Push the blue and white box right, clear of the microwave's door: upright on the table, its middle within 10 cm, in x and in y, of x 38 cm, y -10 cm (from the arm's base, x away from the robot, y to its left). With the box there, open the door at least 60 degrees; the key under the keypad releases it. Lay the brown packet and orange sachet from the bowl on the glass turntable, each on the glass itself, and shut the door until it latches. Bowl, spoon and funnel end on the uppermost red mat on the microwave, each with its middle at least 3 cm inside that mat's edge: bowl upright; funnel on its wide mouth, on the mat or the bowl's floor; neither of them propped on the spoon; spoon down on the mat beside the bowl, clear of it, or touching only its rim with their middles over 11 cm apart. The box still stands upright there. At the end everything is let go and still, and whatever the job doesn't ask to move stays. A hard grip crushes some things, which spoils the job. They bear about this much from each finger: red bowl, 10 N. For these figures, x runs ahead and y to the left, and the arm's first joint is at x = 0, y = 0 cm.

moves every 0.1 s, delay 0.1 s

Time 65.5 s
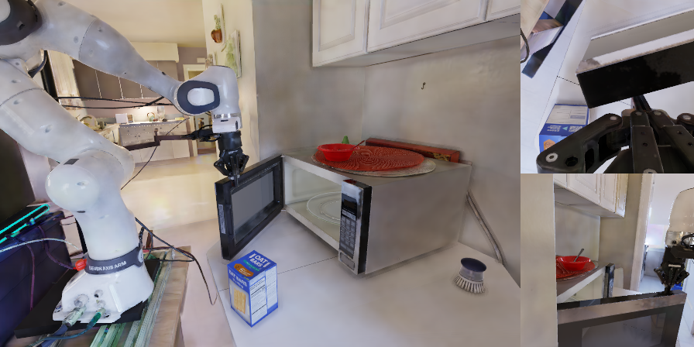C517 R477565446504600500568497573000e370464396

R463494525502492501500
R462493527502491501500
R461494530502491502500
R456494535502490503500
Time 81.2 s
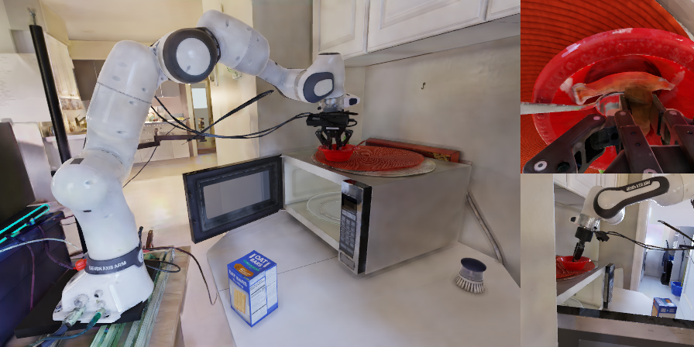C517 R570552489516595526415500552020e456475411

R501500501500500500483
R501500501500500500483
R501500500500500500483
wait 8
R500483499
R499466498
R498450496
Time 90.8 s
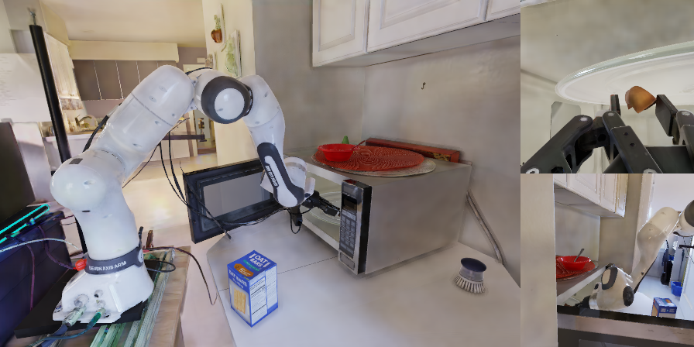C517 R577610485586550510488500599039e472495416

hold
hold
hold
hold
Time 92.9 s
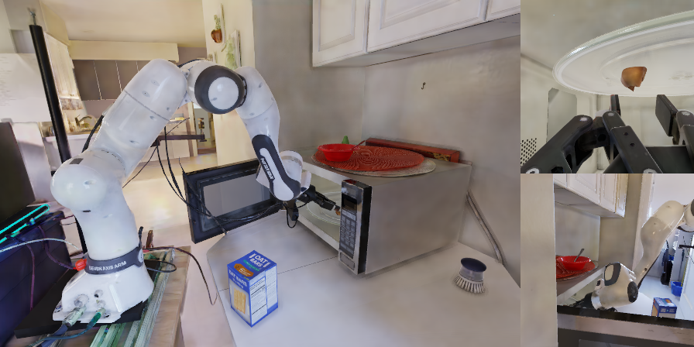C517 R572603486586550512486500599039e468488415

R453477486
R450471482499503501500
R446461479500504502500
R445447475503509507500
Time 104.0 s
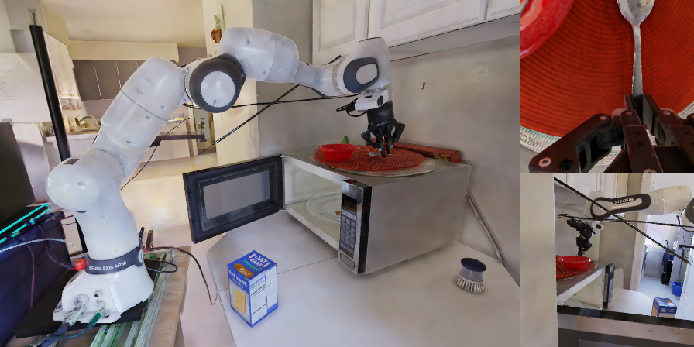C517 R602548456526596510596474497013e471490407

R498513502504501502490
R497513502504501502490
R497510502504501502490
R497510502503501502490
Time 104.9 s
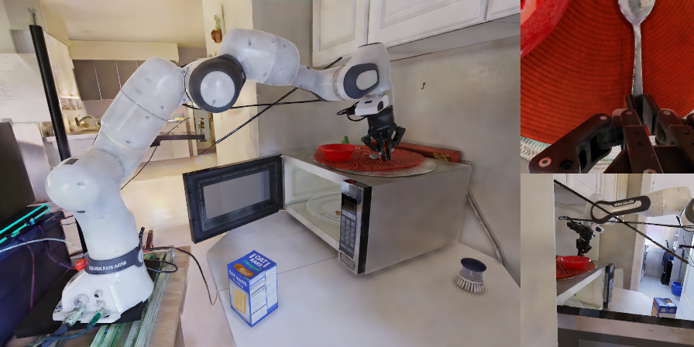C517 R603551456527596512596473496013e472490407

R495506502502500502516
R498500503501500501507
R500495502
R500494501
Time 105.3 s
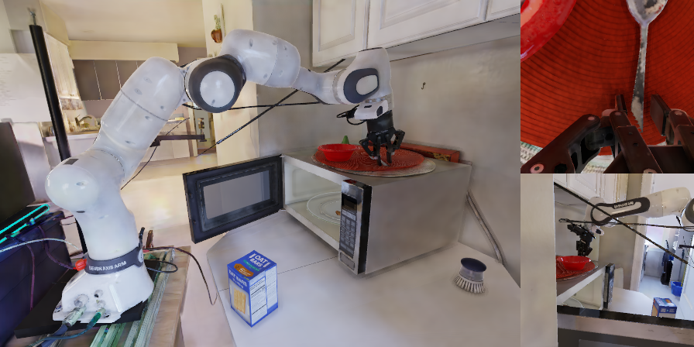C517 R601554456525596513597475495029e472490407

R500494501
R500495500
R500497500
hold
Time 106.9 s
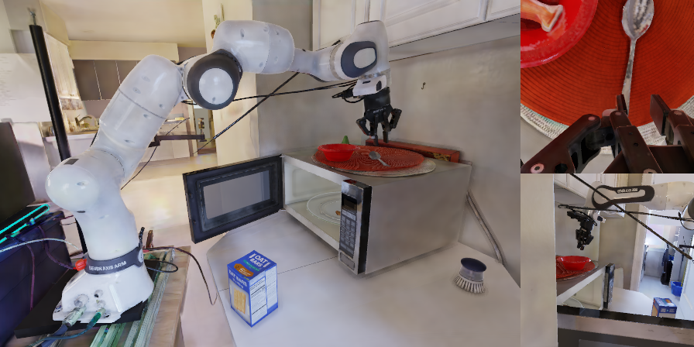C517 R597537459523596514597476505029e470488408

R483497517489476500500
R482498516488475499500
R481497515488475498500
R481496515488475498500
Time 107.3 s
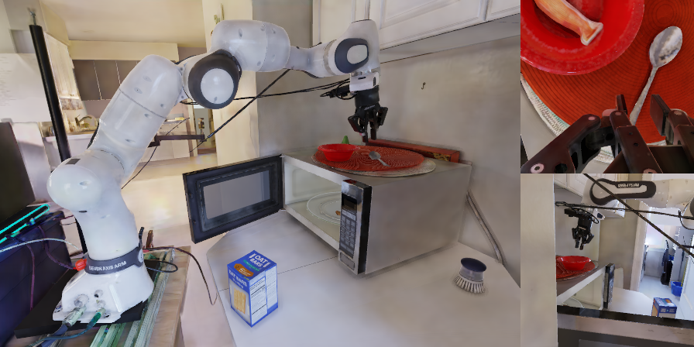C517 R591536466518597513593479530029e469487410

R479497513488475498500
R479498512487475498500
R479499511487475498500
R480500509486475498500
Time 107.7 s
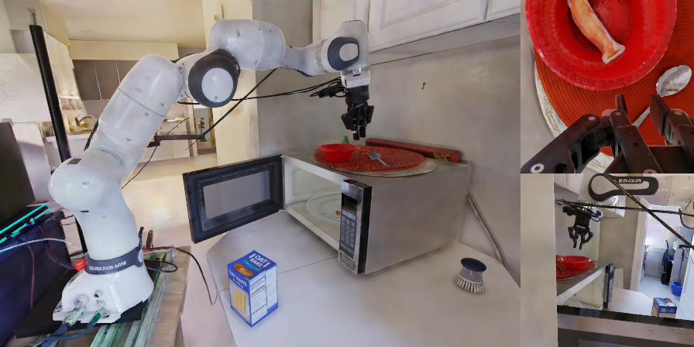C517 R585535472516598510582481554029e467486413

R480500508486475498500
R482501507486475498506
R483501506487474498506
R481502508488477498505
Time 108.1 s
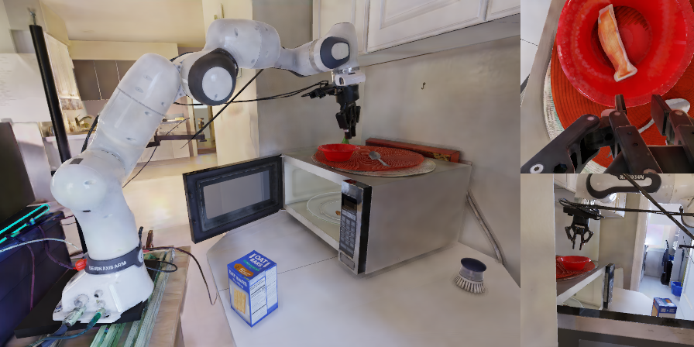C517 R579535477514599505566487574033e465485415

R481502509489481498500
R481502508490484498500
R483502506491487498500
R488502501492491498500
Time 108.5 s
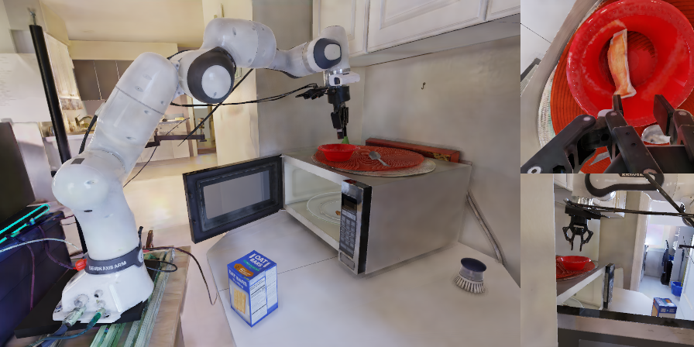C517 R573535482513599502551492586035e464484416

R491502499492491497500
R493503498492491497500
R493503498492491497500
R493503499493491497500
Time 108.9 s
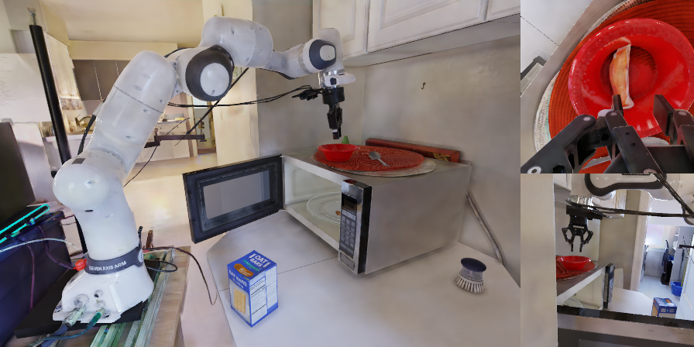C517 R570536485513599499544495590035e462483417

R494503499493491497500
R494503499493491497500
R497502498493493497500
R499501496494495496500
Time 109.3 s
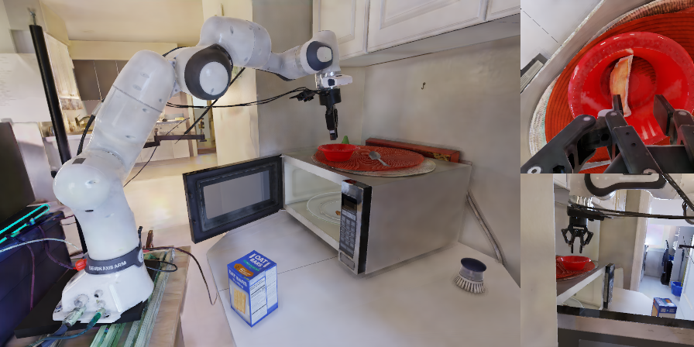C517 R567537486513599498537497593035e461482417

R501500495495497496500
R502500494496498496500
R502499494496498496500
R503499494496498496500
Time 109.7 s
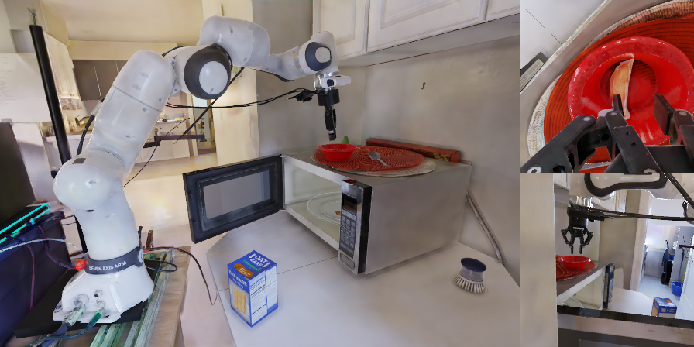C517 R567537486513599497535499594035e461482418

R503499496497499497500
R503500498498499497500
R503500499
R502501500
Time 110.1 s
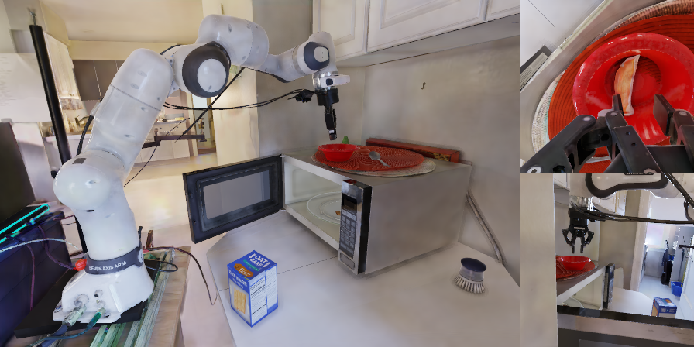C517 R567537485516599494533500594035e460481417

hold
hold
hold
hold
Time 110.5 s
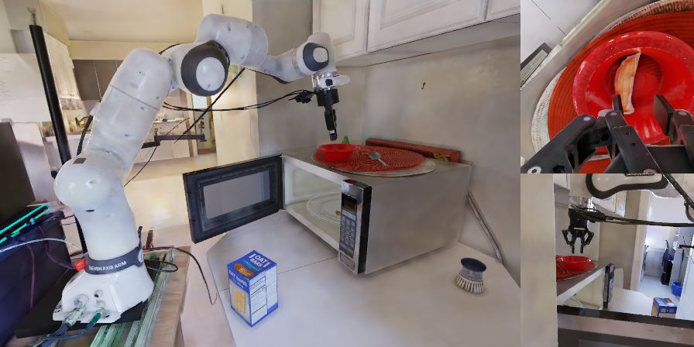C517 R567537485517598493533501594035e460480417

R502513498500503501500
R504525495500505501500
R505532494501506501500
R503528497501506500500
R502525499502505501500
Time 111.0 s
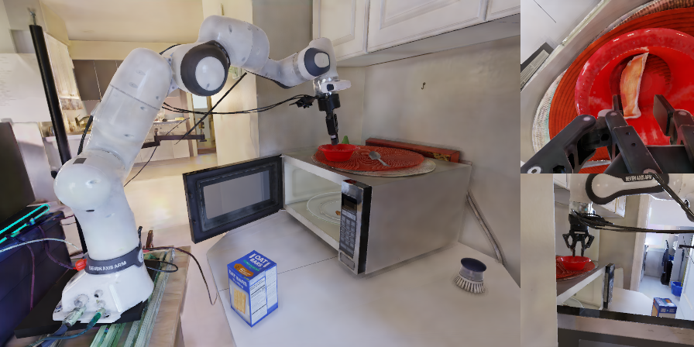C517 R568542483517598492535502594035e460480417

R502522501502504501500
R503519501502503501500
R503518501502503501500
R503516502502503501500
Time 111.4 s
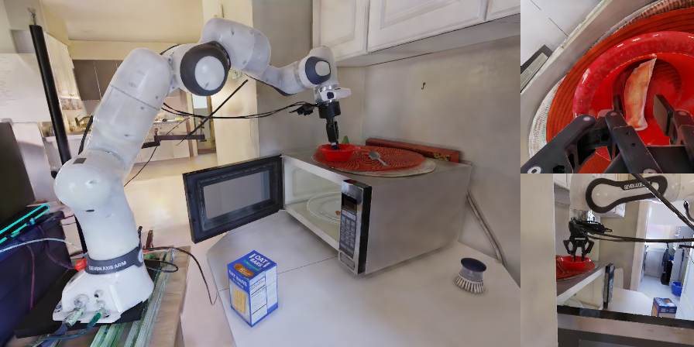C517 R569548482517598492536502593035e460480417

R503514503502503501500
R504513505502503500500
R506513507502503500500
R507513507502503500500
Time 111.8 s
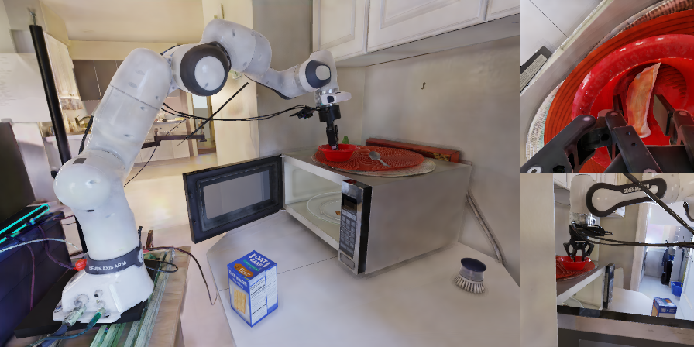C517 R569551482516598492536502593035e460481417

R506512507502503501500
R506509506502503501500
R505507506502504500500
R505505506502504500500
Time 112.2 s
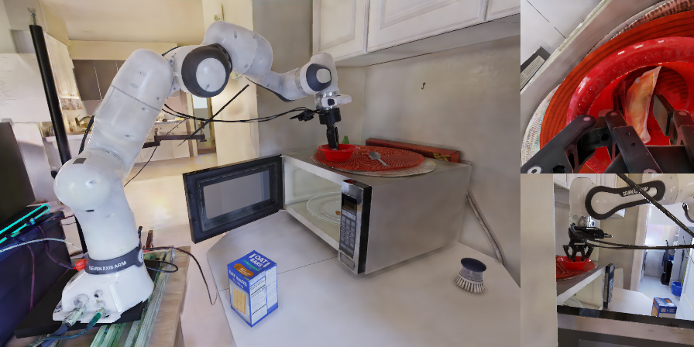C517 R569553482516598492536502593035e461481417

R505504506502503500500
R505504505502503500500
R505504505
R504502505501502500465
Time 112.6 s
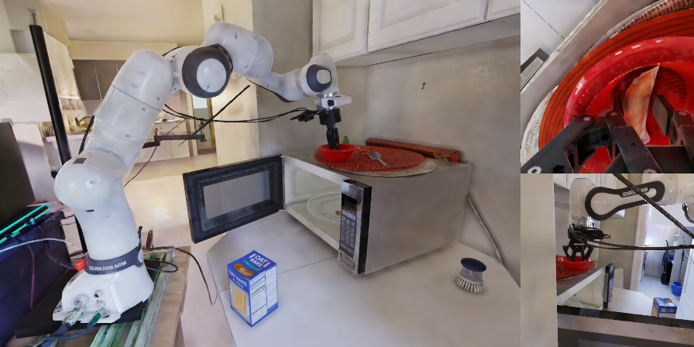C517 R569554483516598492537501593035e461482417

R503500504501501500465
R502499503501500501468
R501498501501500501478
R500499499500500501480
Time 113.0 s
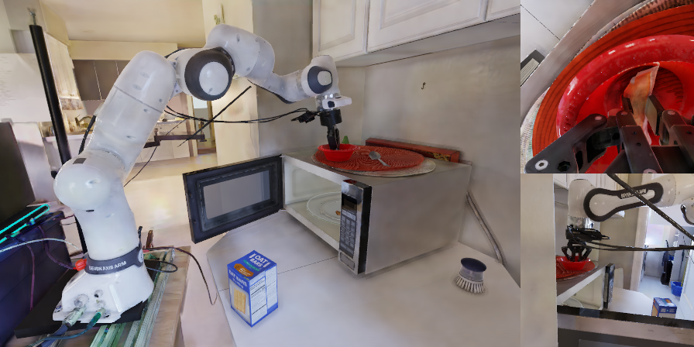C517 R571554484517598493539500592020e462483417

R499499498500500501481
R497500498499500501481
R497500498
R497500499
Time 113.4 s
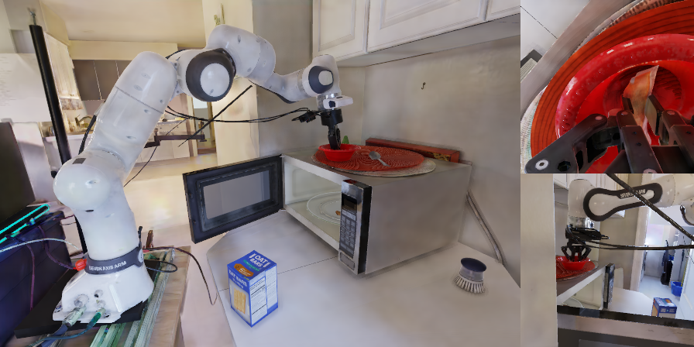C517 R571554484516598493539500592020e463483417

R498499499
hold
hold
hold
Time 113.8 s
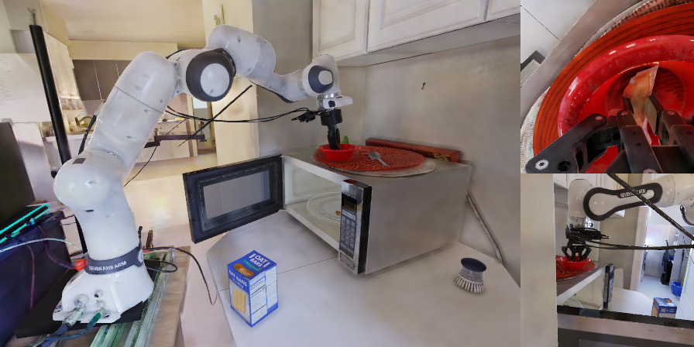C517 R571554484516599493539500592020e463483417

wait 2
R497475500
R495451501
R485447502499496494490
R474452503498493489490
R460474501496489483490
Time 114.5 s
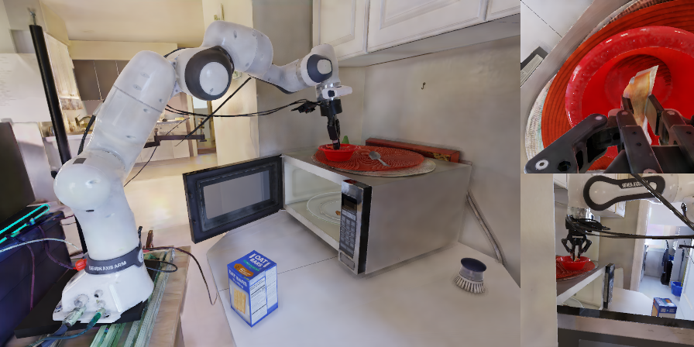C517 R570544485518598493539499592019e460481417

R451494497494487479490
R443510492493487477490
R437518486493488476490
R447517483495492482490
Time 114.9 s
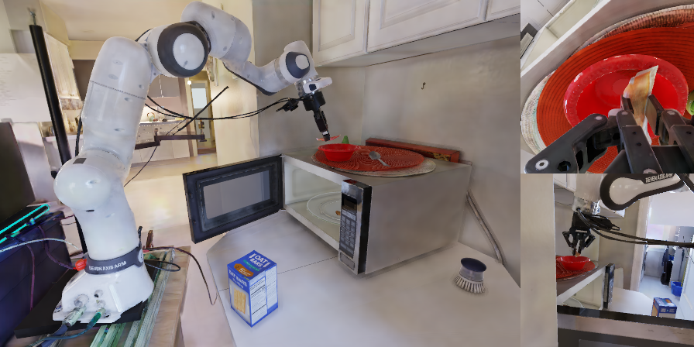C517 R561538490537592493526497597019e447470413

R446516481496492482490
R447514482497491480490
R457511485498492483490
R453515487498491483490
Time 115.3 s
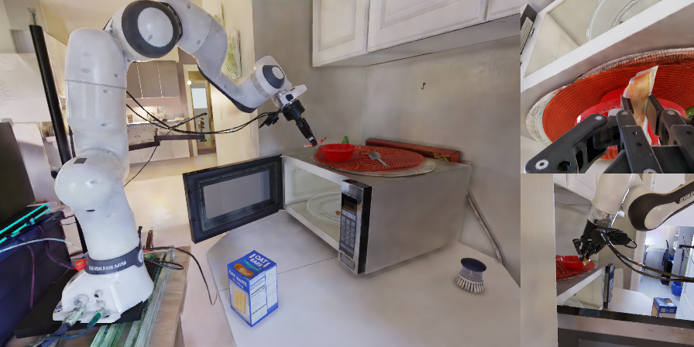C517 R550542488555583493516498599019e433462409

R452516489498490481490
R454521492498488478490
R453527493498487477490
R458537494500487483490
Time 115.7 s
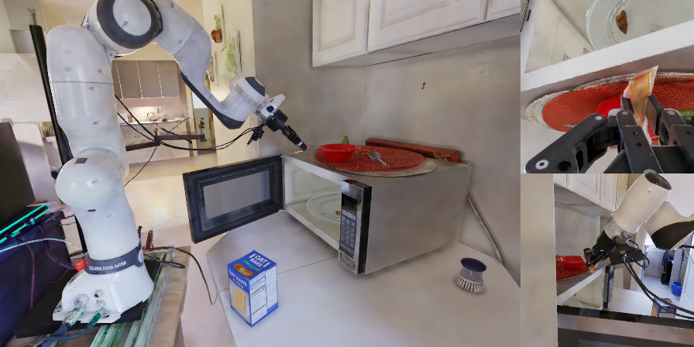C517 R540546488572569496505501600019e424458407

R464545496502487490490
R470549497502488495490
R477540497502490498490
R484544499502491499490
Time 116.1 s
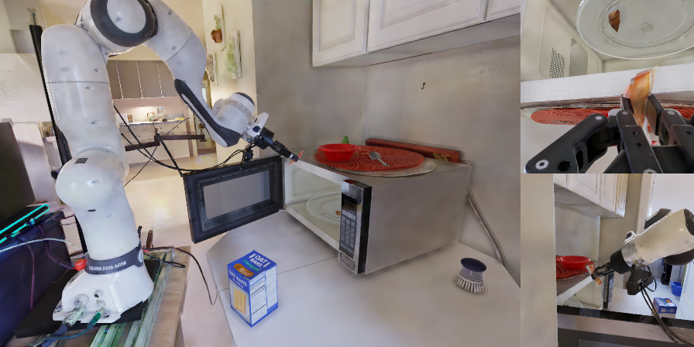C517 R533556488582557504493502600019e422458406

R489549502503491500490
R493556503503490500490
R493551501502493502490
R499552500501493501490
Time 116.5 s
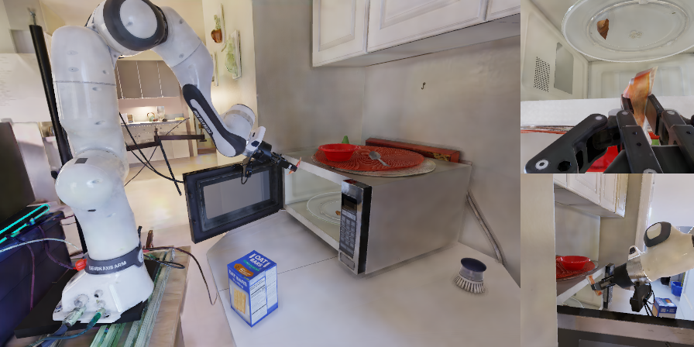C517 R532566490584552513484501599019e427460408

R504551502501492500490
R509553505502491499490
R508547503502493501490
R514546504501496502490
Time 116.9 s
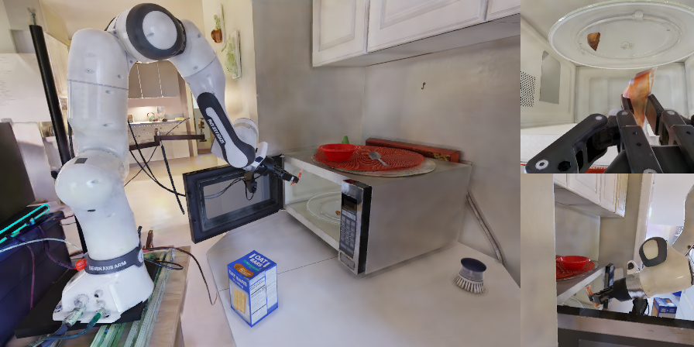C517 R534578491585548520476502597019e436463411

R519545506501498503490
R524545508500498503490
R520541506500498504490
R524540506500499505490
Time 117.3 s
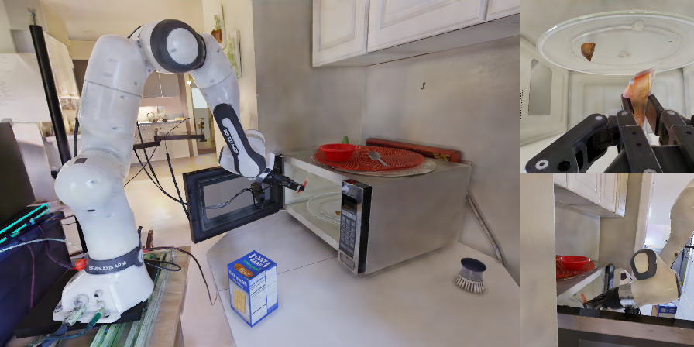C517 R541587493585547523473502596019e447469414

R528538507501499505490
R533537508500499504490
R526533507500499504490
R527535507499499504490
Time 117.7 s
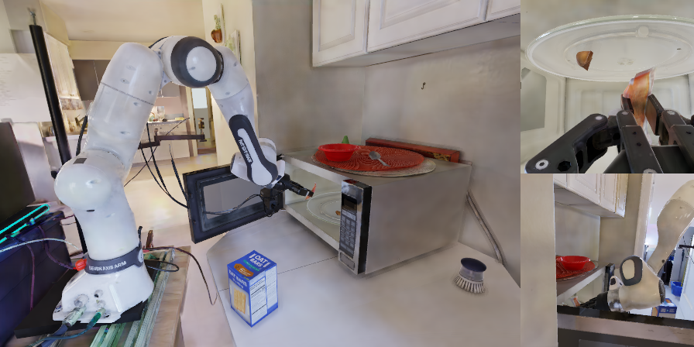C517 R551594496585547523473501596019e456477416

R526534507499499505490e532532500
R525533507498498504490e530532500
R523531506498498504490
R514527505498498505490
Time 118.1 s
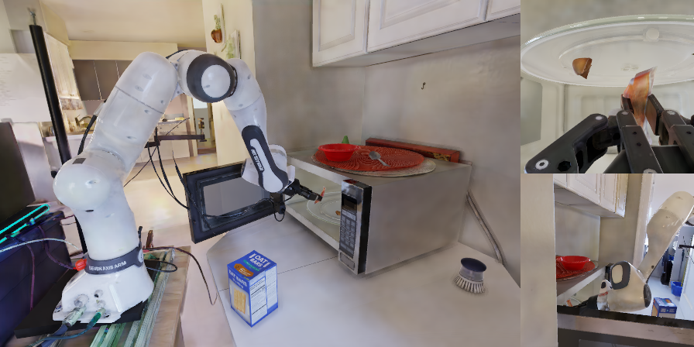C517 R560599498586546522475500597019e463484418

R509525506498497505490
R505522506499497505490
R503520505499497505490
R501520504499497505490
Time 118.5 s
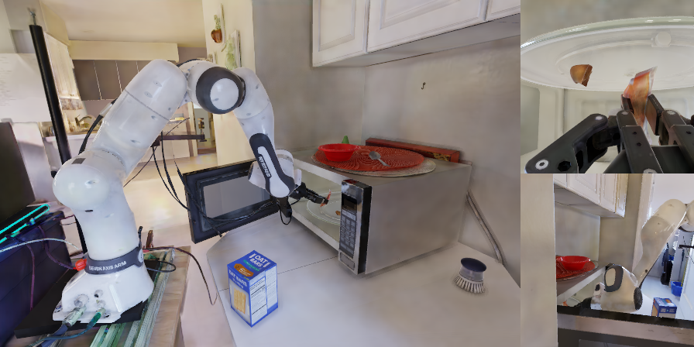C517 R566603499586546522475500597019e468490418

R500519503498496505490
R499519502498496505490
R499519502498496506490
R498519501498497506490
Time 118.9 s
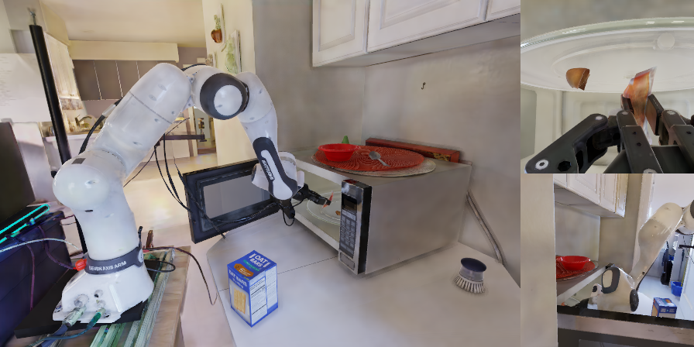C517 R569605501586546522475500597019e470493419

R496517501498497506490
R494516500498497506490
R492515499498497506521
R491514499498497506521
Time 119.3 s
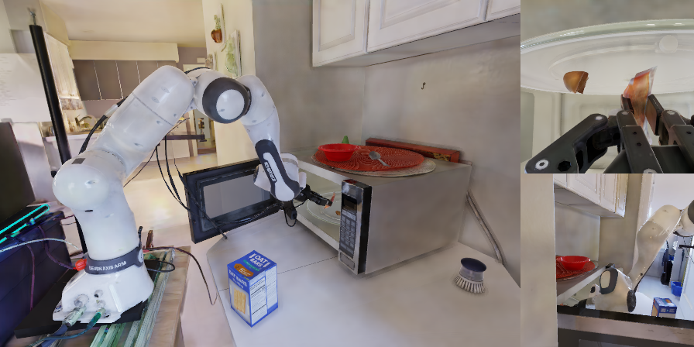C517 R570606501586546522475500597019e471495419

R490513498498497505521
R490513498498497505512
R491511497499497505500
R494508497499498504500
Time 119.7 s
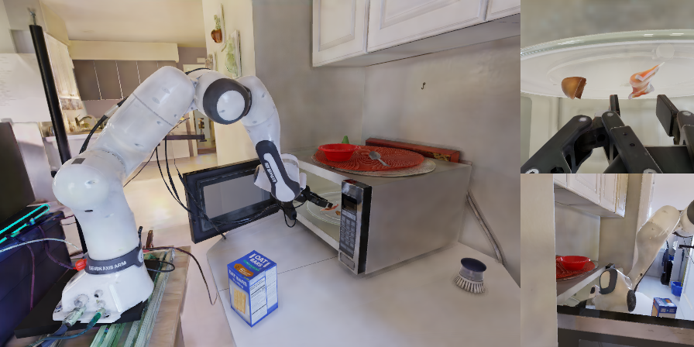C517 R569608502585548523474500596040e471495419

R496504497
R498501499
hold
hold
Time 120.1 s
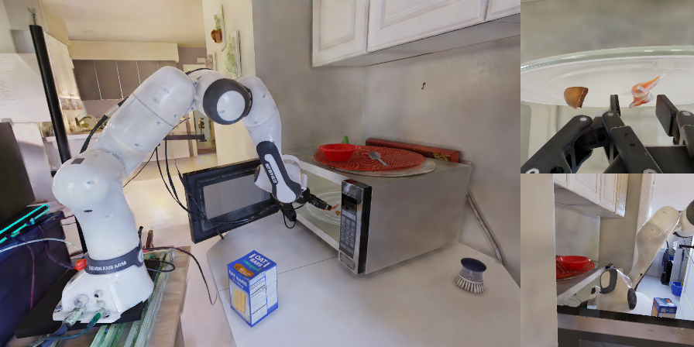C517 R568610501583551524472500596040e472495418

hold
hold
hold
hold
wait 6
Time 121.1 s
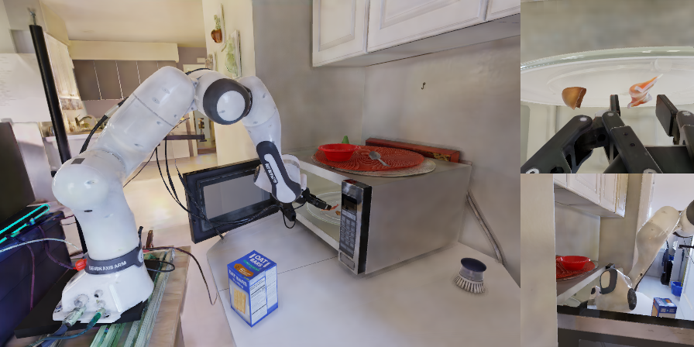C517 R568610501583551524472500596040e471494418

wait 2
R486480495
R472461491
R460455487
R453455483
R450461478
R460472478
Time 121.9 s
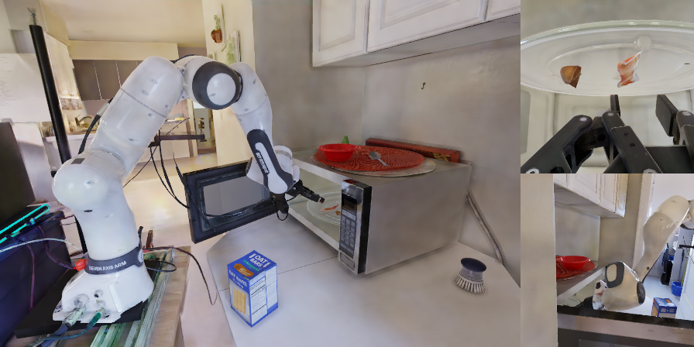C517 R559600501582551525471501596040e465486417

R454468474500503500460
R448462472500505502460
R442451469500507506463
R438442467499509509474
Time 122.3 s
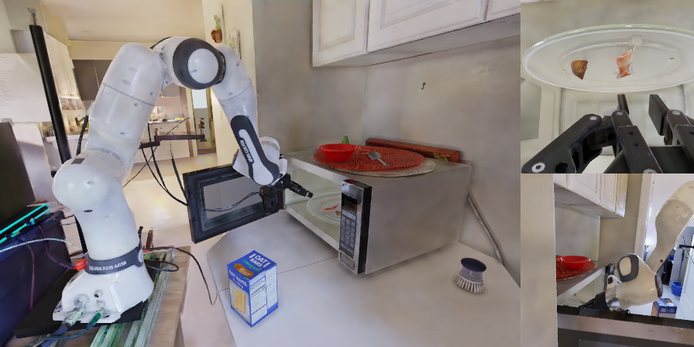C517 R546593497581553523473500596022e454475414

R454452472498506507483
R455449470498506507493
R453450468497506509500
R446448467497507512500
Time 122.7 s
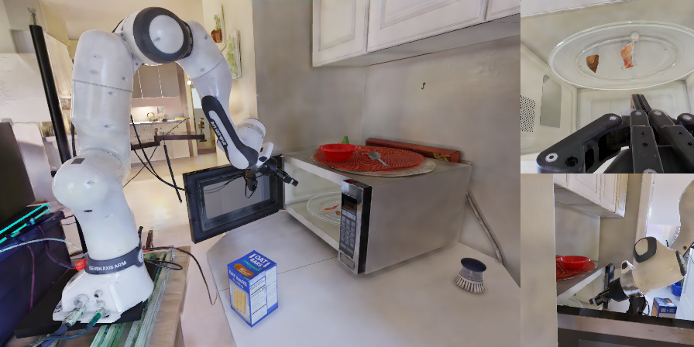C517 R532579491578561517480498598001e437463410

R444444468496507512500
R457455473497505508500
R455460476497504507500
R463474481497503505500
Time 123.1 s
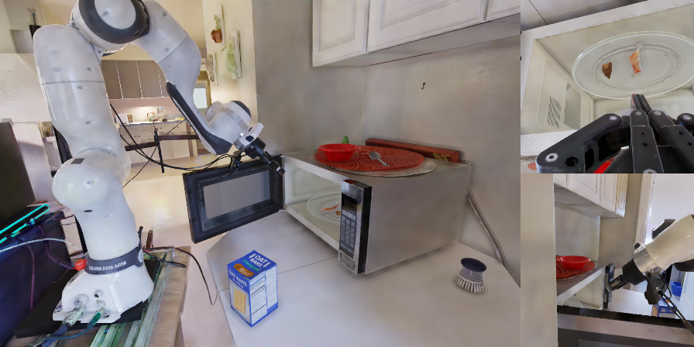C517 R519566485570571510488498599001e416457404

R455473483497504508500
R464479487497503506500
R462480488496501508500
R459481490496499509500
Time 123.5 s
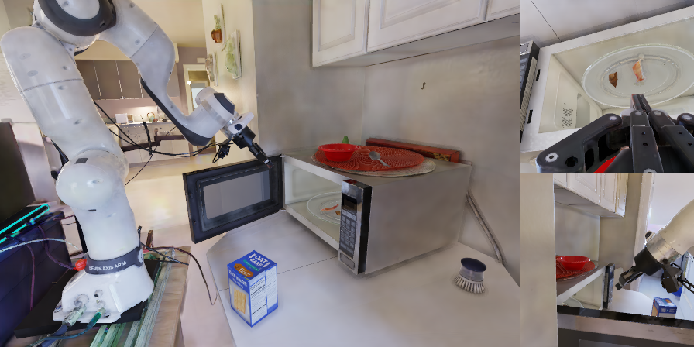C517 R508559482564577506492498600001e402456399

R454482491496498512500
R462485492496498510500
R460487495496498510500
R458490497496498512500
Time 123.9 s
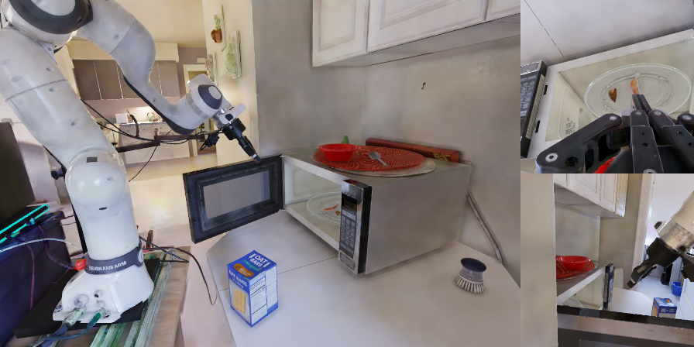C517 R497554482555583506492499600001e394456392

R453492500496498514500
R462493500497497511500e488503485
R462492502497497511500e489503487
R460492504497497512500
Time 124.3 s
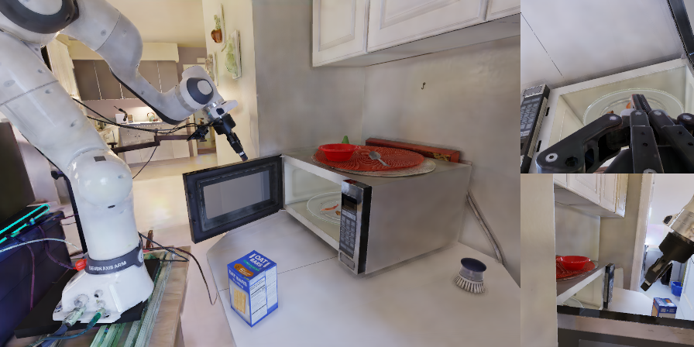C517 R484552482544589505491499600001e390457386

R454492506496497513500
R462491506496498511500
R463491510497498511500
R462492514497497513500
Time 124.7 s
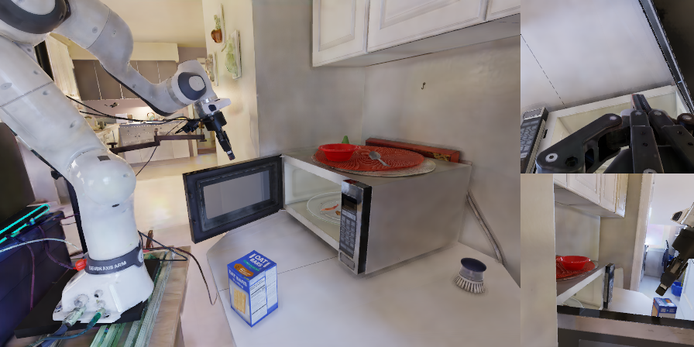C517 R472551483534594504489499599001e388458383

R458494518497497515500
R466494515497497512500
R469497521496497513500
R469502527496497514500
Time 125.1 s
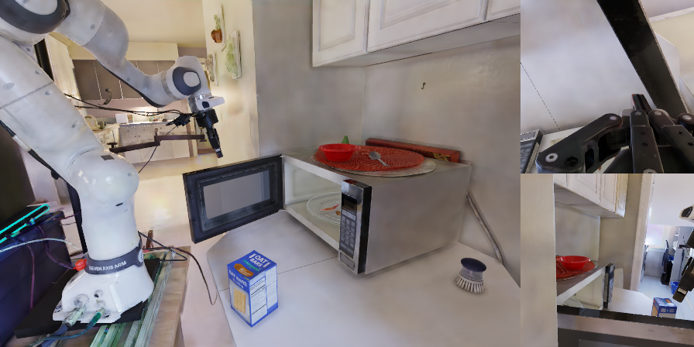C517 R460550487523597504487499599001e389458382

R467505534496497517500
R475505530496498514500
R481518525496498511500
R485530520496498508500
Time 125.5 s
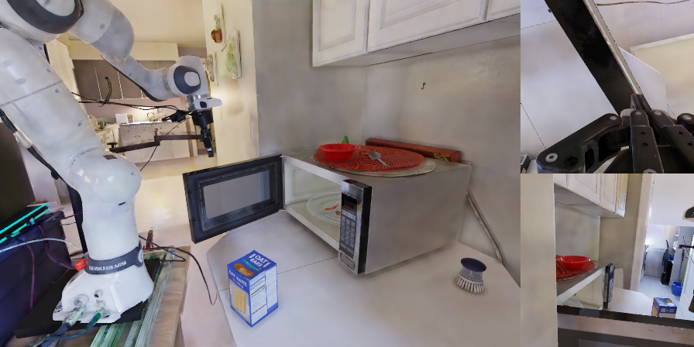C517 R451551493511599503485498599001e393457385

R485539517497499507500
R494540505498498503500
R504539492
R514528477501498498500
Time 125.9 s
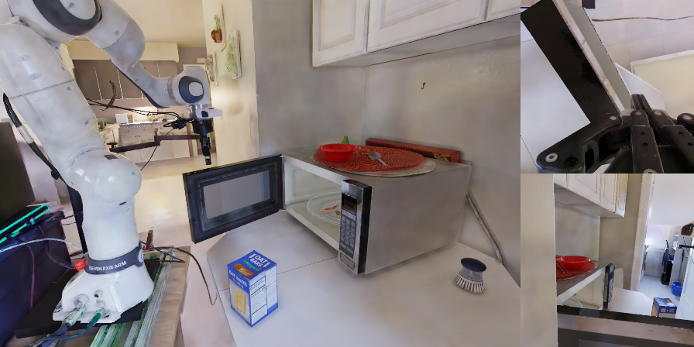C517 R448560496505600500484500599001e398456390

R521516468501497496500
R526507459502497494500
R529500453502497493500
R530497450502496491500
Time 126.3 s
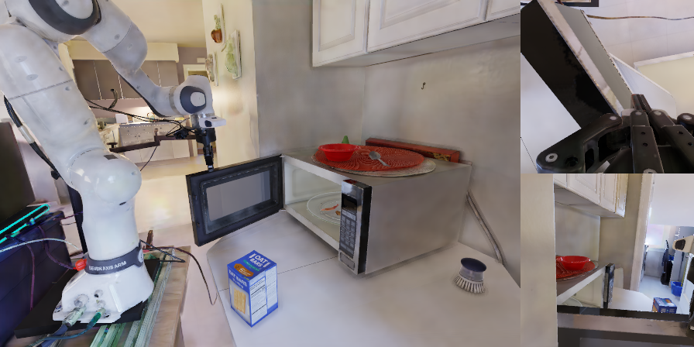C517 R452567489505600502483499598001e397456388

R525496458501497492500
R526497459501497491500
R529497459501496491500
R534498456501496491500
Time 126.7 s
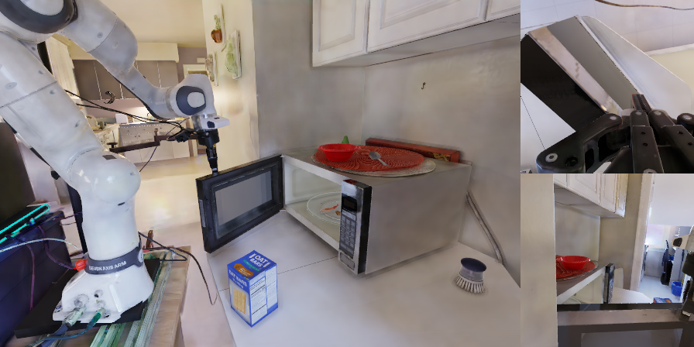C517 R458566477509599504481498598001e391457381

R529498463500497492500
R532498463500497492500e478508488
R534498464500496492500
R539498461500496491500
